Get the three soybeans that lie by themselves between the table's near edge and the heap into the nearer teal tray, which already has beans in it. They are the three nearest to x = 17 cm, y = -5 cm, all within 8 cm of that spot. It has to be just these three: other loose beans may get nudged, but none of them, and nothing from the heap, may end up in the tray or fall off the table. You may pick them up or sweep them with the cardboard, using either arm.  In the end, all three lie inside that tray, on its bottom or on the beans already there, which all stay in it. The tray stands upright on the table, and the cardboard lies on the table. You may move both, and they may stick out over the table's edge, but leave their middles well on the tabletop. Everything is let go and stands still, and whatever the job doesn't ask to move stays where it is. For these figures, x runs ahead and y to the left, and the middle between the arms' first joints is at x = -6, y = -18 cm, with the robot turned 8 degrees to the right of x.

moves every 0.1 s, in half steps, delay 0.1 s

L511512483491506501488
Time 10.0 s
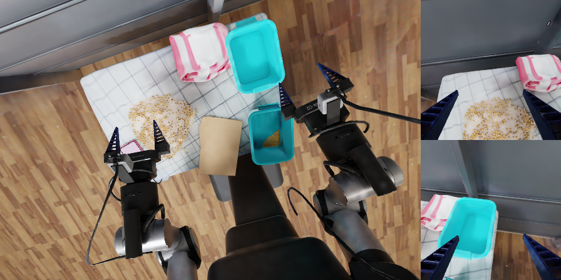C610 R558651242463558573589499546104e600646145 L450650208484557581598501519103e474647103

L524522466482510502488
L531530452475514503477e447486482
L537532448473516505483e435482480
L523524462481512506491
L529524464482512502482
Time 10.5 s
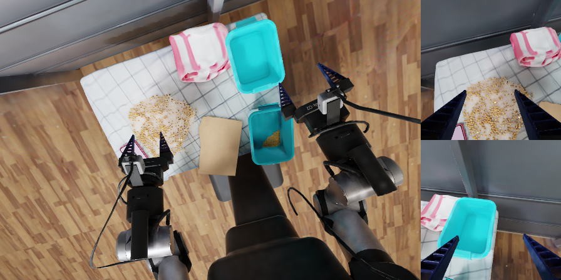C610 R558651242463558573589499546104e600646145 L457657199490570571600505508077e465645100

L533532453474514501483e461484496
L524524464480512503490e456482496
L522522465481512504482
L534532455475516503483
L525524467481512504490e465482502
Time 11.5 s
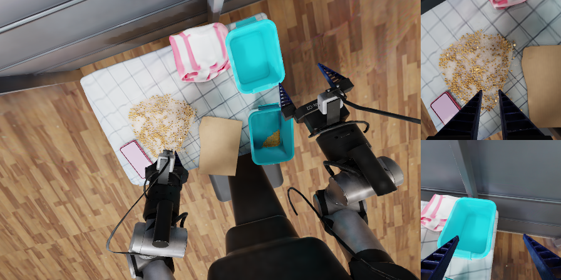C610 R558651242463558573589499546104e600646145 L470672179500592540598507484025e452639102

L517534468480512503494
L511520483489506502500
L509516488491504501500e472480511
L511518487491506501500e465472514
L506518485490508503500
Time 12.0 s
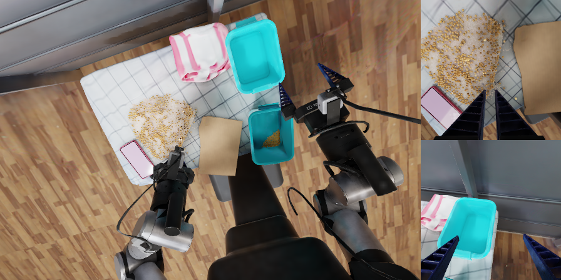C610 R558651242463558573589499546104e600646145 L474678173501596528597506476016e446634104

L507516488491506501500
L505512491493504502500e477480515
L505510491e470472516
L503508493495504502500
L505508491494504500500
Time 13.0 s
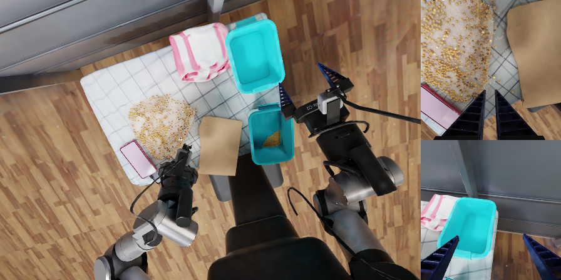C610 R558651242463558573589499546104e600646145 L477683169501598519595505470016e437626110

hold
L507524488489506502500
L512542479482510502500
L511534483485508501500e494488526
L506530489489506502500e487480527
L500530496490508503500
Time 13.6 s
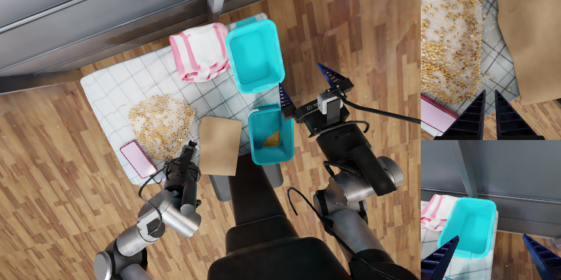C610 R558651242463558573589499546104e600646145 L479690166501600510594502465016e437625113

L503530493491506501500
L502524494493504502500
L503520497493504502500e494486521
L503514499e489480524
L496512499497502501500
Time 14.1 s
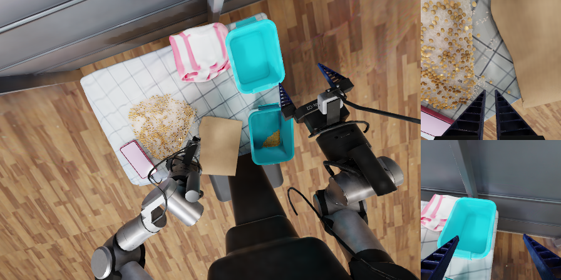C610 R558651242463558573589499546104e600646145 L480696164500600503592501461016e437624118

L500512496496502500500
L501512498
L503512499496504500500e498490516
L500508500e494486517
L497502501
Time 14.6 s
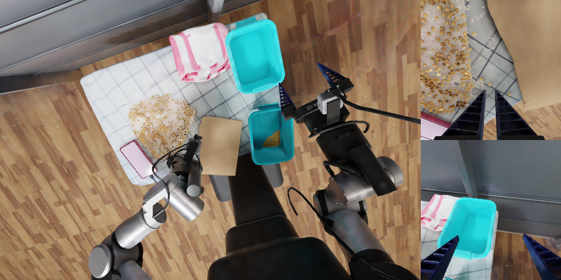C610 R558651242463558573589499546104e600646145 L480699164500600499591500459016e437622121

hold
hold
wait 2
L500508500
L501514498
L500516496
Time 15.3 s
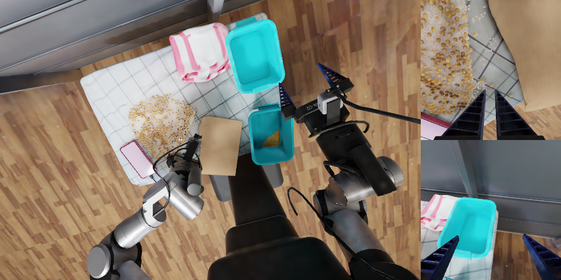C610 R558651242463558573589499546104e600646145 L479700164500600500591500459016e436621121

L500510496
L499508497
L500512500e496494505
L501514498e496494505
L496508499
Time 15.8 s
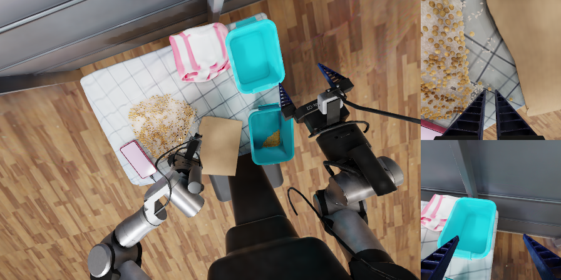C610 R558651242463558573589499546104e600646145 L480702163500600499591500459016e436622121

L498506499500500500494
L497504501500500500494
L498502499500500500492
L498502499500500500493
L500502500500500500495
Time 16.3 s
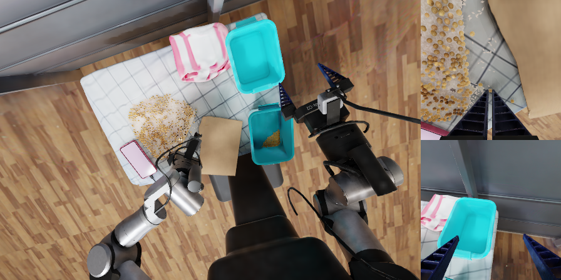C610 R558651242463558573589499546104e600646145 L480703164500600499591500459006e436621122

hold
hold
L502470501501506498500
L506440502503512497504
L537424521509522493500
L568424528509532488500
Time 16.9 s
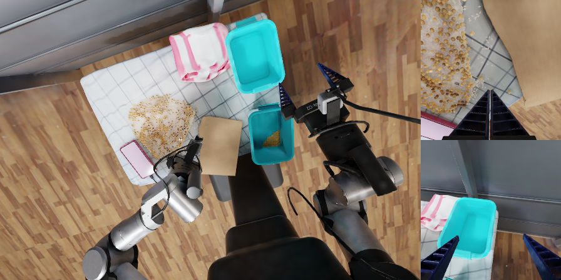C610 R558651242463558573589499546104e600646145 L481696164502600500589499454004e435619123

L576438531508530490500
L564454529509526493500
L562462523507524492500e515480551
L536476514504514495500e505474538
L536478518503514497500
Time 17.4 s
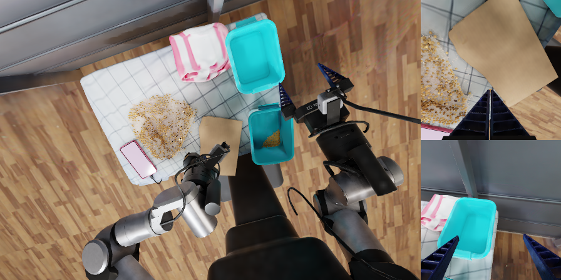C610 R558651242463558573589499546104e600646145 L497684170510599505576496435004e438616134

L550474519504520495500
L565466525507524492500
L536480514504512495500
L537482514503512497500e512478535
L552476520504520495500e523474545
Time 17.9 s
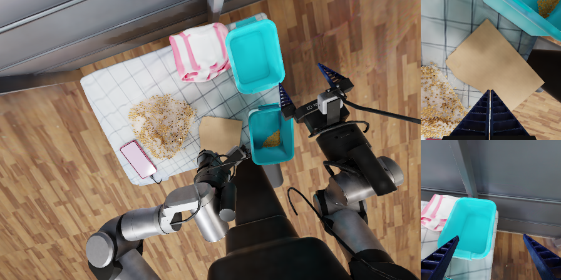C610 R558651242463558573589499546104e600646145 L508678174516598507565495424004e443614142

L565470527507524494500
L537484516504512495500
L539486515504512495500
L555484519504520495500
L571480523505524493500
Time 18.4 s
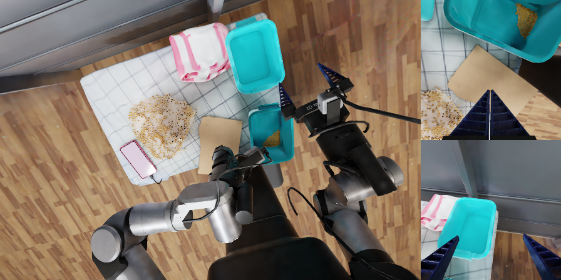C610 R558651242463558573589499546104e600646145 L521673179522597508552495415004e449611150

L539488515504512495500
L540496513504512495500
L557498518504520495500e535494526
L571496521505522493500e546494530
L561516519507522494500
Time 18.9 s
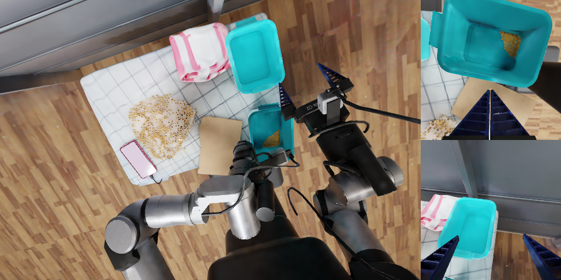C610 R558651242463558573589499546104e600646145 L536671183528596507537496407004e458611156

L558536516507522494500
L553544514505522493500
L540554509502516494500
L528566506501510496500
L523566502501508498500
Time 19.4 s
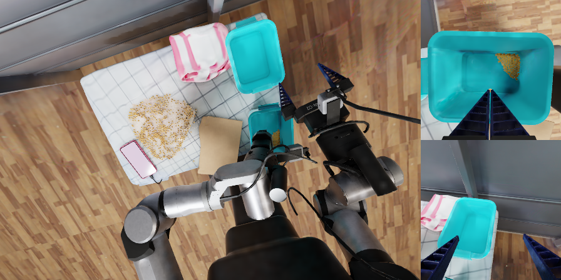C610 R558651242463558573589499546104e600646145 L549681187536593507519500402004e467615158

L515542501
L511534500
L510536502
L509538499
L506530500
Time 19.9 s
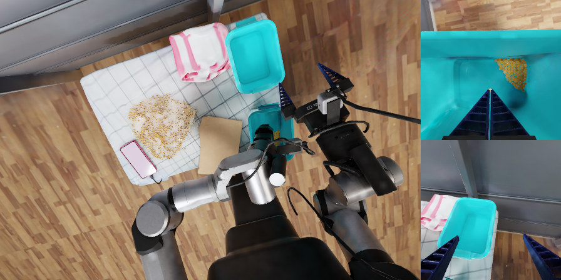C610 R558651242463558573589499546104e600646145 L553692188536593506516500401004e471619156

L507524498
L506518500
L504514500
L503512499
L504514500
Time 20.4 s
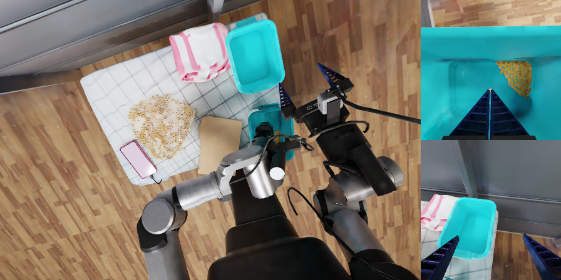C610 R558651242463558573589499546104e600646145 L554697188536593506516500401004e473621156

L504512500e504492506
L503510499500502500514e502490507
L499506502502502501512
L499504502500500500508
hold
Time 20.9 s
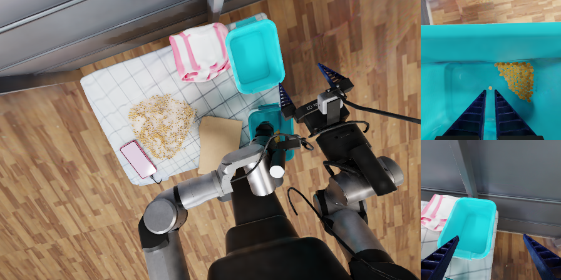C610 R558651242463558573589499546104e600646145 L555700188537593506516500401015e474621156

hold
hold
hold
L492466499
L482432497
L473402498
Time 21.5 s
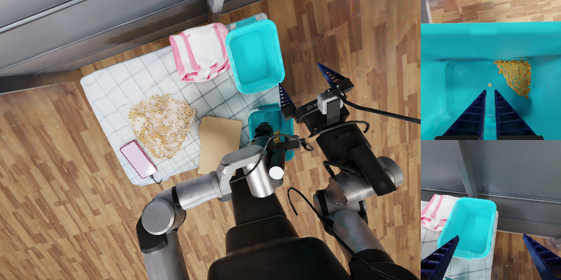C610 R558651242463558573589499546104e600646145 L553696188536593505516499401015e472619157

L468390494501502503500
L449396489501502509500
L432408481501504513500
L428448475499504513500
L435480473501502509500e456494481
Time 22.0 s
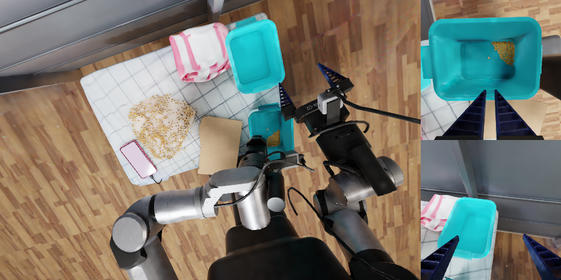C610 R558651242463558573589499546104e600646145 L540672184530595504515500401015e461608159

L432496470499500508500e456504475
L457498479
L457508479500502506500
L445516470499502508500
L434520466498502510500
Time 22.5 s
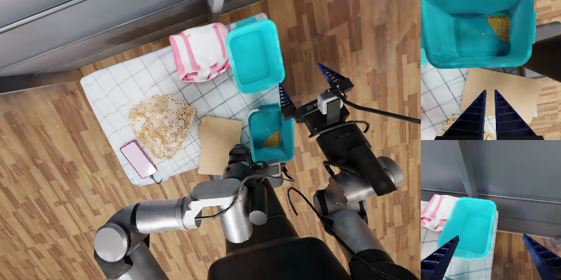C610 R558651242463558573589499546104e600646145 L526672178524597504514500401015e452607155

L456514475499502508500
L458518475499502508500
L447524469499502508500
L439530464498500510500
L459520474498500506500
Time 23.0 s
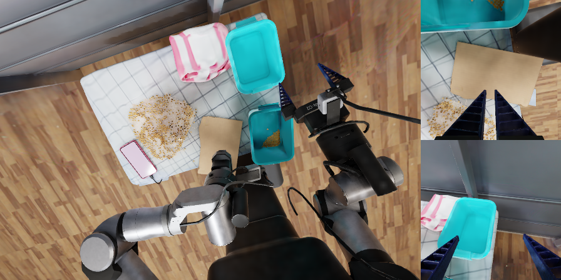C610 R558651242463558573589499546104e600646145 L512677171516599503513501401015e443606148

L461522472498502506500
L452530469499502508500
L444534462498502510500
L461524472498502506500
L461526472498502506500e483512466
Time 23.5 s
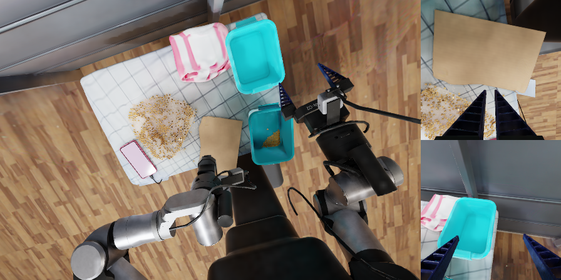C610 R558651242463558573589499546104e600646145 L501684164510600501512500401015e437606140

L454532470499500508500e481514461
L450536464498500510500
L463526473498502506500
L476528480499500504500
L481532488500500504500
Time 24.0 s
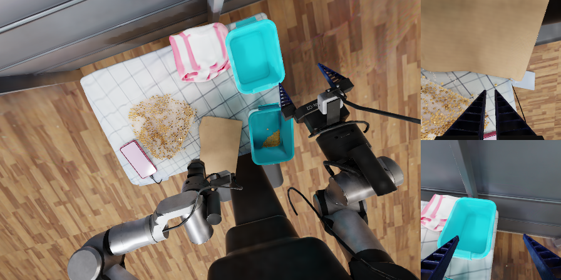C610 R558651242463558573589499546104e600646145 L490691158504600501511500401015e433608133

L486532486
L488526491499500504500
L488522491
L491516495
L491514495
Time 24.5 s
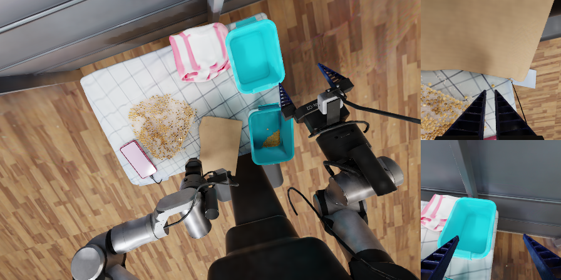C610 R558651242463558573589499546104e600646145 L487697156501600500511500401015e432610130

L493512495499500502500
L491512495
L493512495499500504500
L493512495
L497506497
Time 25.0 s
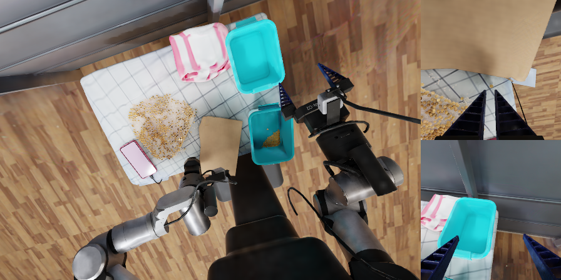C610 R558651242463558573589499546104e600646145 L486700155500600500510500401015e432611129

hold
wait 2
L500506500
L498512499
L501510498
L501508498
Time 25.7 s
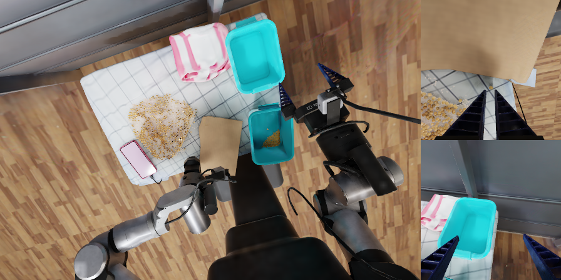C610 R558651242463558573589499546104e600646145 L486702155499600500511500401015e433612129

L500510500
L498508499500500500494
L501504498500502500494
L501502498500502500492
L500500500500500500494
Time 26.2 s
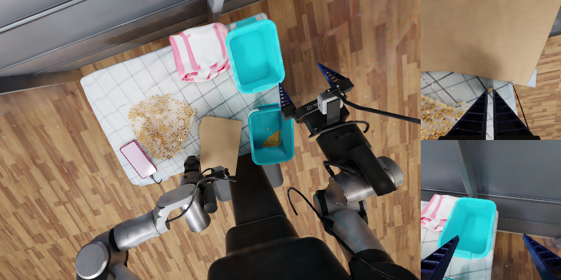C610 R558651242463558573589499546104e600646145 L485703155499600500510500401008e433612129

L500500500500500500495
L500500500500500500495
hold
L506466502501500496500
L511432506500500494504
L542418531504498491500
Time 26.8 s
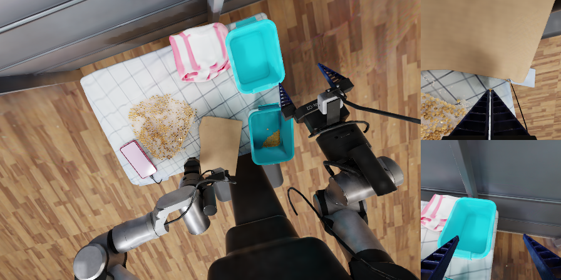C610 R558651242463558573589499546104e600646145 L486699154501600499510499401005e433611130

L571420549505498487500
L574436547503500486500
L559454542504500491500
L553464540504498491500e528508532
L539474528503498493500e519506522
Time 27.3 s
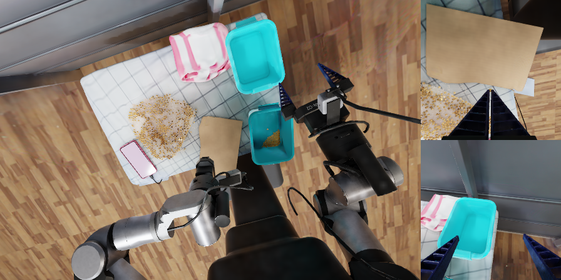C610 R558651242463558573589499546104e600646145 L501684164511599501512500401005e437608139

L539476528502498494500
L548472531500498494500
L559466537502500490500
L541476528502500494500
L541480526502498494500
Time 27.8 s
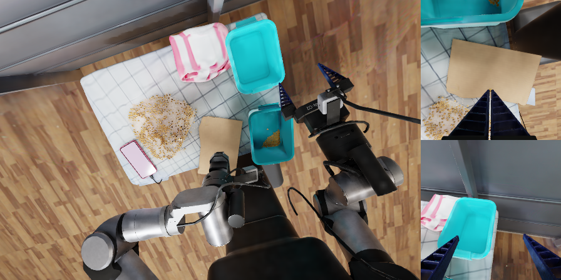C610 R558651242463558573589499546104e600646145 L513677171518598502512500401005e444609147

L553478531501498492500
L561474536502498490500
L543480527502498494500
L546486524502498494500
L558490527501498492500
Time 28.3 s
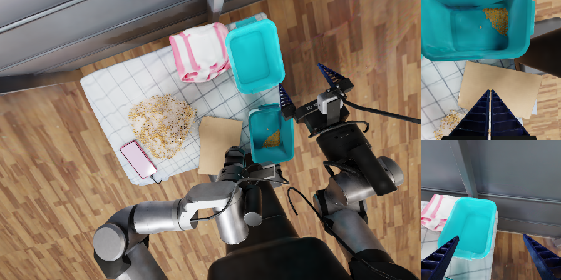C610 R558651242463558573589499546104e600646145 L526672177524597504514500401005e452609153

L567488532502498490500
L544490525
L543508523502498494500
L553526524501498492500
L561534521499500491500
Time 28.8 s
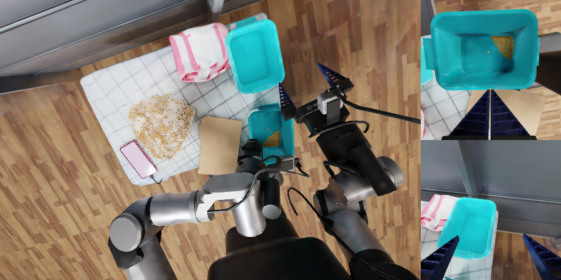C610 R558651242463558573589499546104e600646145 L540672184530595505515501401005e461611158

L537524514
L525538507501498496500
L525558507501498496500
L527568502498500495500
L518548503
